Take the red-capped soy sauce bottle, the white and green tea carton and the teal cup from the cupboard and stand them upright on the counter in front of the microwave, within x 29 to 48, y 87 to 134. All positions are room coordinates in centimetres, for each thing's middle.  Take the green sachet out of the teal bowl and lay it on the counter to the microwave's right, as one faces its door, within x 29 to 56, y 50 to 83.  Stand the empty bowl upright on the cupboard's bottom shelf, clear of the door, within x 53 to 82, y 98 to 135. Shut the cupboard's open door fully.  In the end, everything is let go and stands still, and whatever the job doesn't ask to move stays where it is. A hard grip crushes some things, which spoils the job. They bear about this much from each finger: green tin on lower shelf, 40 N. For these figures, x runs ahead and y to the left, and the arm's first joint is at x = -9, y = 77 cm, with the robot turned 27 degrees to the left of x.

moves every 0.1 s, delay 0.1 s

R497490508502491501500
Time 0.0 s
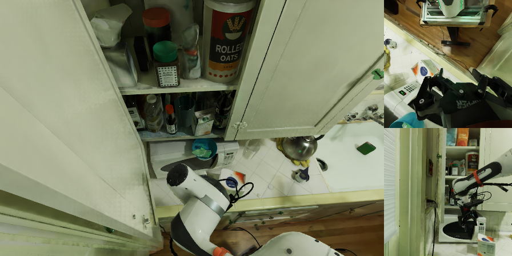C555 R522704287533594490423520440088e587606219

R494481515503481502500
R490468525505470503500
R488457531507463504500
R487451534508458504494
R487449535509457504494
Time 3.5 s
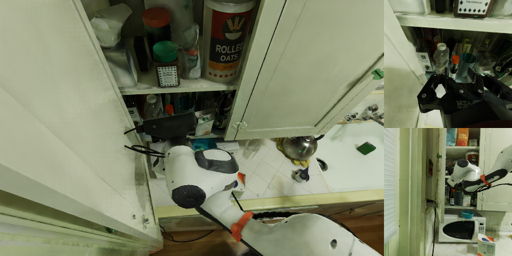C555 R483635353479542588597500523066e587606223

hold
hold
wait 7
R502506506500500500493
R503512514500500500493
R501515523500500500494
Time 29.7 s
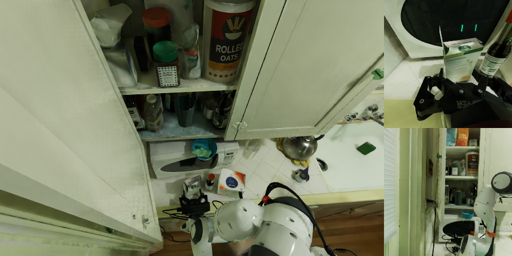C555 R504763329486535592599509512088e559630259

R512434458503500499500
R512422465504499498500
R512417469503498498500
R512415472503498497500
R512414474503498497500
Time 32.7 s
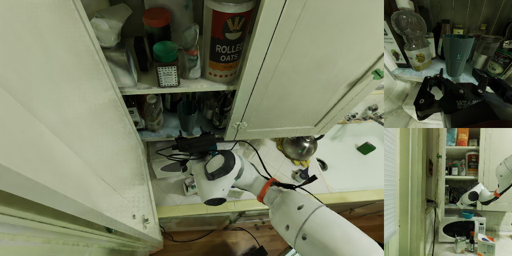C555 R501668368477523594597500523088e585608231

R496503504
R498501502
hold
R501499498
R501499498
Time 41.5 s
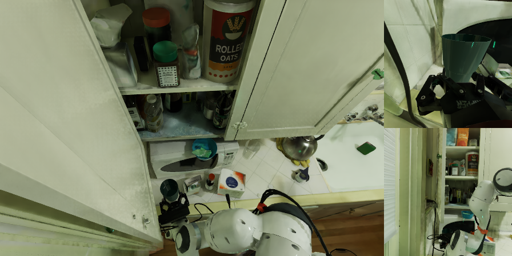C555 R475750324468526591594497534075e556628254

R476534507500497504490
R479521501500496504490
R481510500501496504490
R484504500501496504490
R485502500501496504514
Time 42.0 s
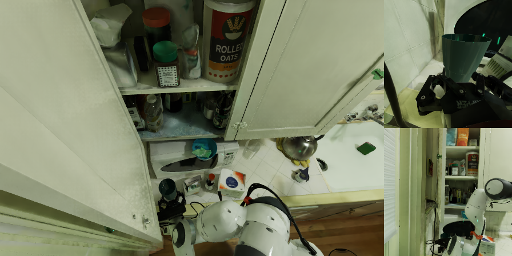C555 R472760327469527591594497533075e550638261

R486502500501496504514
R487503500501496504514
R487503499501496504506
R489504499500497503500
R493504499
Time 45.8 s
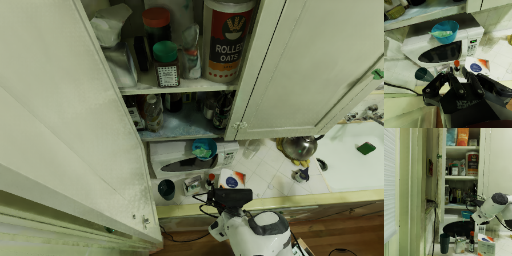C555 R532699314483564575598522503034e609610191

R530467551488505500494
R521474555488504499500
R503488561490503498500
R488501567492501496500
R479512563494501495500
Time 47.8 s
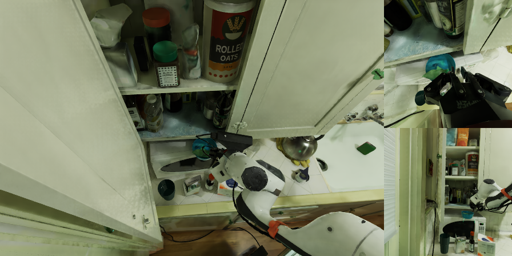C555 R535688351487574566597522494027e603606218

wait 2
R499508510
R497516521
R495523525
R492527527
R491526523
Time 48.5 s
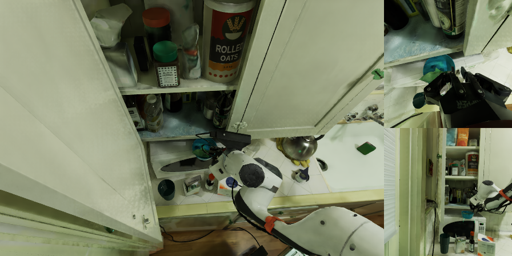C555 R535691354489575565598521493027e601606221

R492523519
R494516514
R497510510
R499504507502500502500
R500501506502500502500
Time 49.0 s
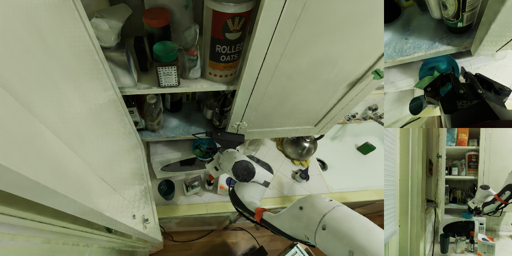C555 R532699359489576564598520493027e594607228

R500499504502500502491
R501499504502500502491
R501500503502500502475
R501500503502500502482
R501500502502500502486
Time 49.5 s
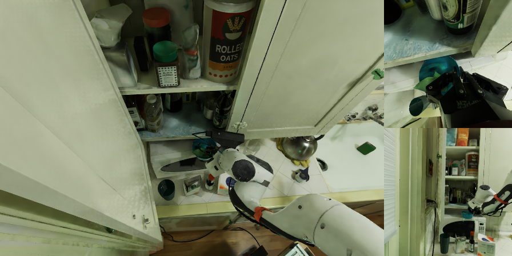C555 R532699359488576564598521493011e594607229

R501501501501500501494
R499492495501500501494
R498483489500500500494
R498483489
R500485489
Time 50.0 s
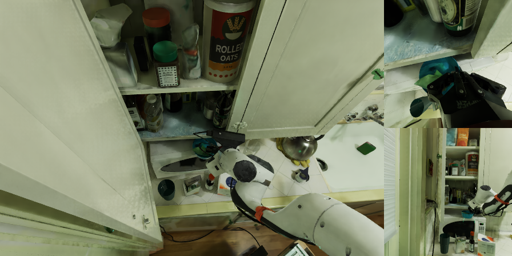C555 R532698360487574566597523494007e594607229

R502489490
R502494490
R502496490
R502496490
R501496491
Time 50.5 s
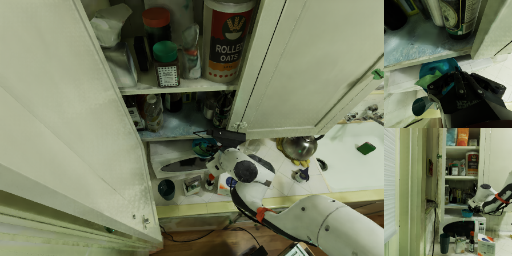C555 R532696360487574566597523494007e595606228

R501497492
R501500494
R501501497
R500502499
hold
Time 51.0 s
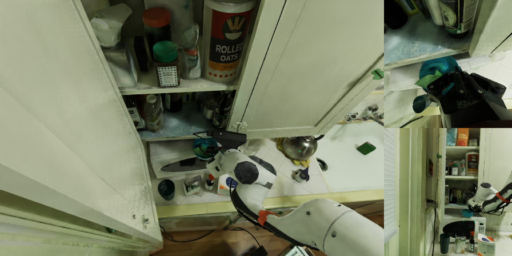C555 R532694357488575565597522493007e597606225

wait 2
R499500502
R499500502
R500500502
R500500502
R500500502
R500500502
R510500487500506500494
R521499473500512500494
R535498455501519500494
R546495441502524501494
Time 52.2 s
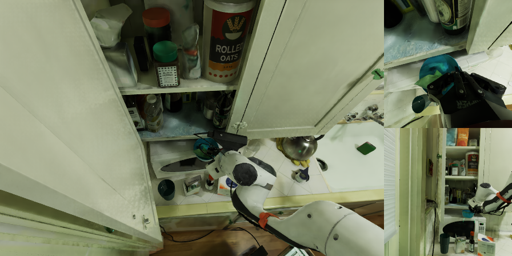C555 R534696354492576564597521487007e598606223

R560494439503526501494
R569495442503526501494
R578499455504525500494
R582503468504523500494
R584507481504521500494
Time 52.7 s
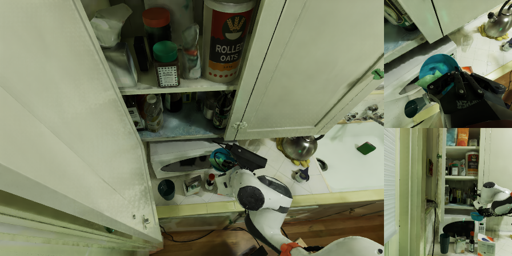C555 R555697336512577563588520458007e609607206

R584509490504520500494
R583511496504519500494
R582511498504518500494
R581511499504518500494
R579511500504517500494
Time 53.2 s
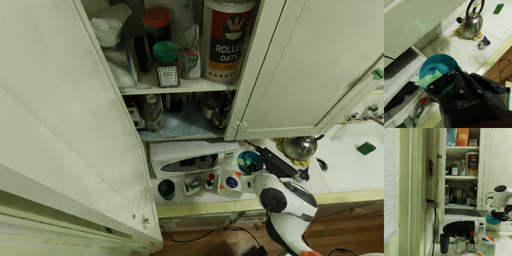C555 R583701333526577558577520439007e612609196

R578511501504517500494
R577512502504517500494
R576515503504516500494
R575518505504516500494
R572528507503515500494
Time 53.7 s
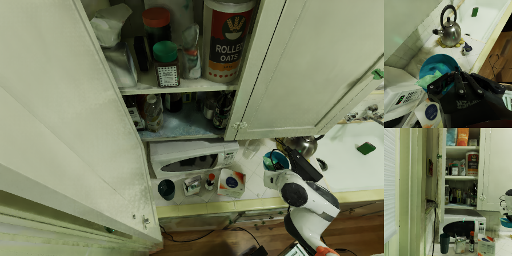C555 R616706332541576551560520422007e610609196

R569535510503515500494
R559548513503513500494
R549560516502511500494
R533571517502507500494
R522579518501504500494
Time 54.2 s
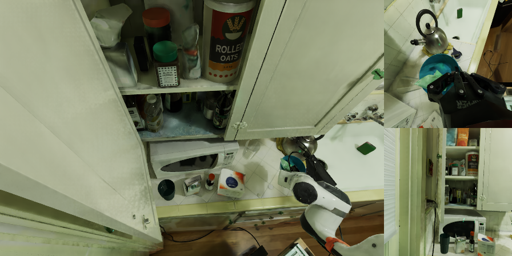C555 R637719331548575544546521414007e607607207

R512584518
R507587517
R505585516
R502582516
R500567514
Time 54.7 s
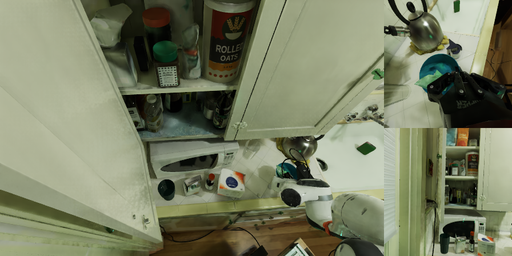C555 R642748334552574543543521412007e601610241

R500555512
R501536509
R503522507
R503512505
R503506503
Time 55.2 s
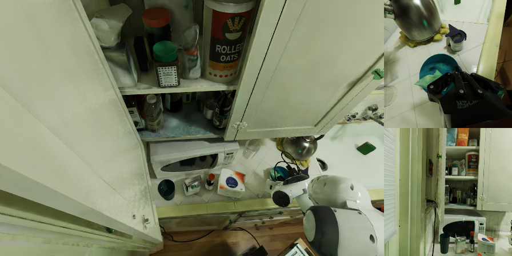C555 R642764336552574542543520412007e597618259

R502505502
R501505501
R501505501501499503523
R500505501501499503523
R501505500500499502521
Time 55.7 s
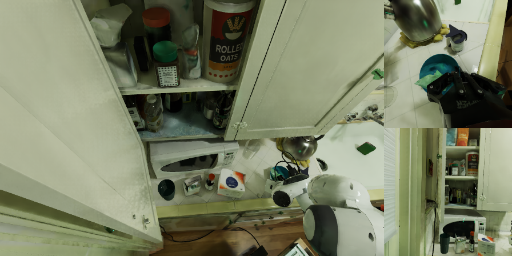C555 R642765337551574543543521412013e597619260

R501504500500500501511
R500502501
hold
hold
hold
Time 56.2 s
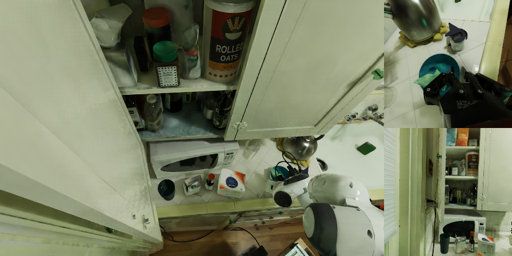C555 R643766337550575543543522412030e598619260

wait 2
R501485496
R503471493
R502459492500505504500
R501450490501511508500
R496456490501516513500
R492466490502520516500
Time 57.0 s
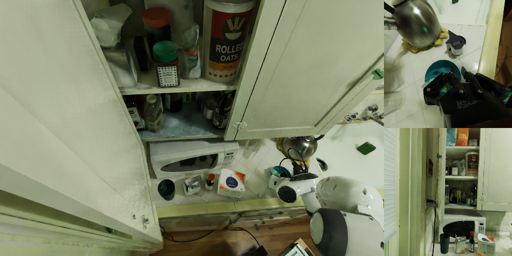C555 R644758338549577541535525410030e600616255

R489477490501522517507
R489485491500523518507
R489489491500523518507
R490491491500522518500
R489492491500522519500
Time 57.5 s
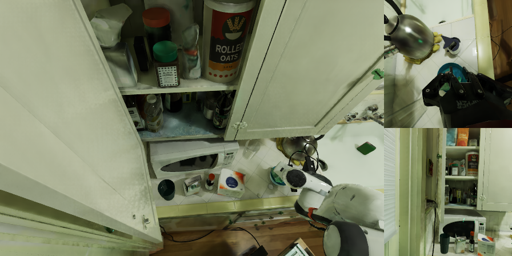C555 R642750340542586530501533406038e601612247

R489492491500523519500
R489493490499523519505
R490494488498524518505
R489497487496524517505
R489498489495524517500
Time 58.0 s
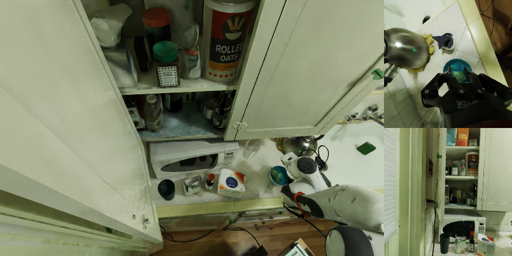C555 R640747343529593522463532413044e601612246

R489500492494524516500
R489502494494525516500
R488506495493525515505
R488510496492526515505
R488514498491526515505
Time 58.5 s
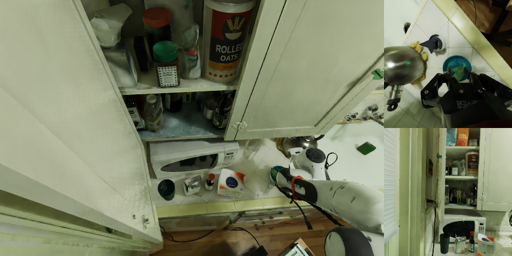C555 R638746342516598512432520430048e601612246

R488515500491526515500
R488515500492523513500
R488513500493519512500
R489510498494512509500
R489507496495507507500
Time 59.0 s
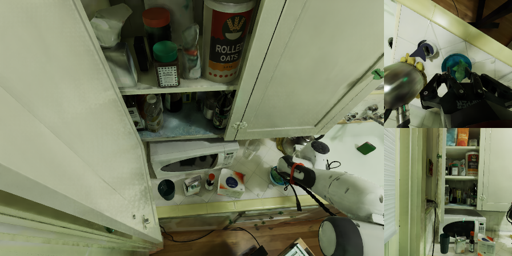C555 R636749344505600504413506452052e601614252

R489505495496504505500
R489504494497502505500
R489504494497501505500
R489504493497501505500
R491503495498500504500
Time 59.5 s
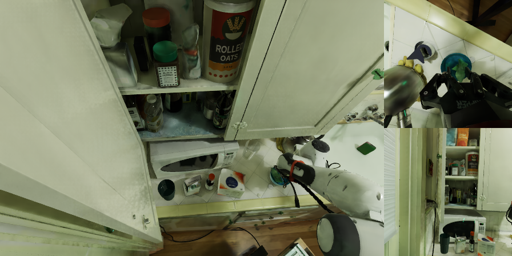C555 R635750344503600502410503456052e601615253

R495502497
R498501498
hold
hold
hold
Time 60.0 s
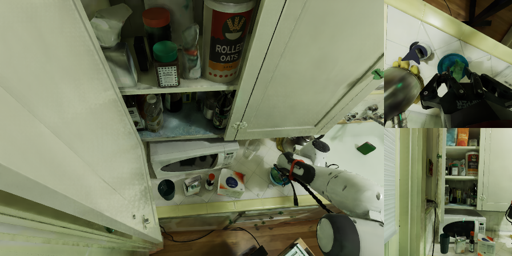C555 R634751343500600500410500456052e601615253

hold
hold
R499513500
R498526499
R498534499
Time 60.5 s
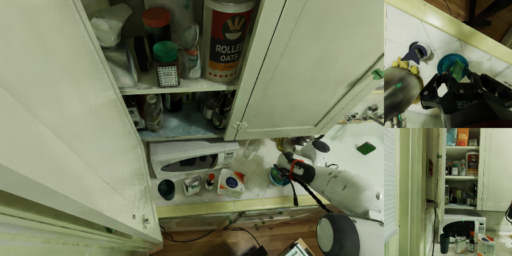C555 R634751343499600500411499455052e601615253

R500538500500499498500
R501533501
R502527502
R503520504502500499492
R503516504503500499492
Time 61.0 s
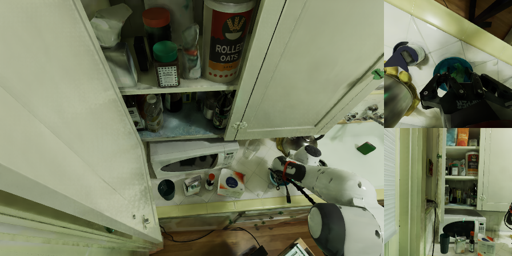C555 R632764341499600498411498455051e601620261

R503512504503500499490
R503509504
R502505504502500499494
R502502504
R502500504
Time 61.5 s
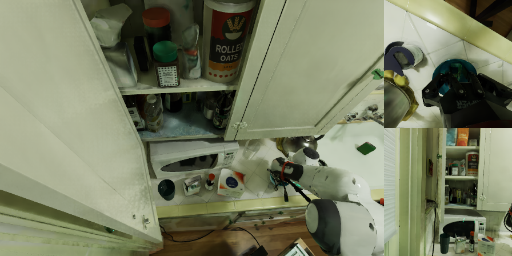C555 R633768341499600498411498455039e602622264

R502500504
R502500503
R502500502
hold
hold
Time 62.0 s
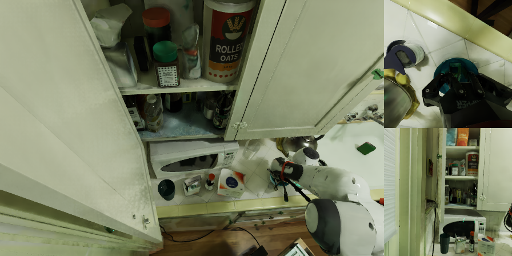C555 R633768342500600499411500455038e602622264

hold
hold
hold
R499500499
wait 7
R501499499500500500462
R503499498500500500462
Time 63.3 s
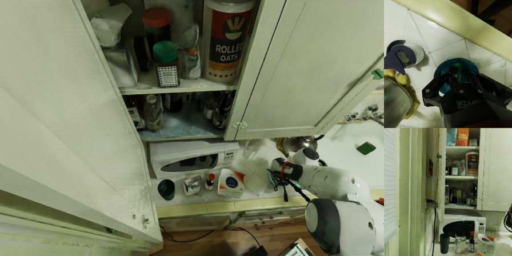C555 R633768342500600500411500455036e602622264

R504499497500500500466
R505499497500500500477
R504491497500500500485
R503484497500500500491
R502467497500500500494
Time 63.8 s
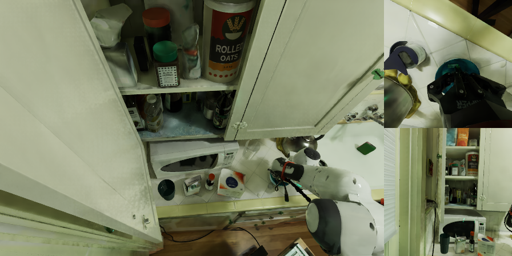C555 R634767343500600500411500455006e602622263

R501452496
R500443494
R500440492
R499456491
R499473490497501499497
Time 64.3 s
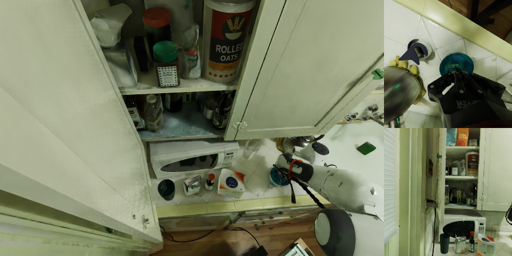C555 R635753344499600503411500454004e602617256

R499488489496501498497
R500496489496501498497
R501497490496501498497
R501496492497501498497
R501496494497501498497
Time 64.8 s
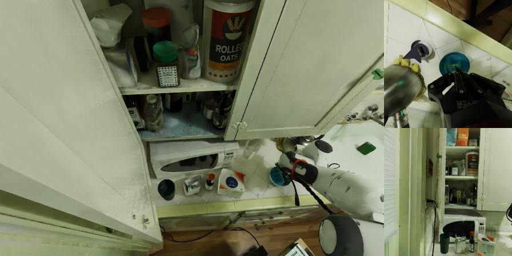C555 R634750343499600502411500454004e602615252

R500495496
R500496498
R500497500
hold
hold
